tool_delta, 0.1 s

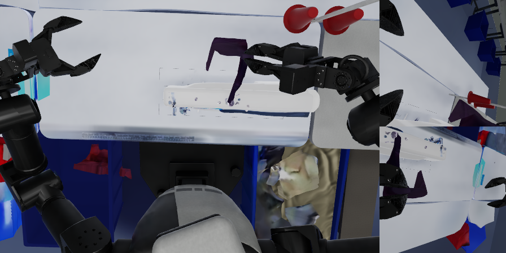R 143 762 19, -64 75 16, 0 -21 98, 10. L -261 858 71, 75 53 40, 47 0 -88, 91. Camera 1176, 0 98 -20, 100 0 0

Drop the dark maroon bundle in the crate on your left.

R525512558506500493490 L501507501497502502501
